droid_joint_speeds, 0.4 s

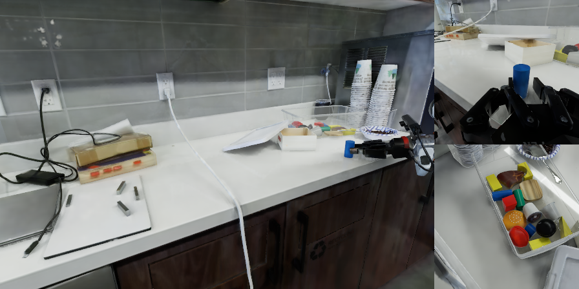R joints -41 32 -2 -134 101 101 14, 521 -158 31, 82 55 -15, 56 -83 0, 42. Camera 43 627 329, 85 -42 -32, -45 -89 -4

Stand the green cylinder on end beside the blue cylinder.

[0.09, -0.73, -0.04, -0.23, -0.23, 0.36, 0.43, 0.53]
